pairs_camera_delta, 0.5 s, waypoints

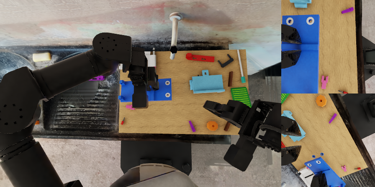R 240 51 605, -24 -7 97, -84 -49 -24, 21. L 50 -19 747, 25 31 92, -97 4 24, 14. Camera 890, -9 -12 -99

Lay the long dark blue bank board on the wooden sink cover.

R: position x=+0 y=+0 z=+0 rotation rx=-0.1 ry=-0.4 rz=-0.5 grip=+2 | L: position x=-11 y=-13 z=+77 rotation rx=+12.5 ry=-7.1 rz=+9.9 grip=-14
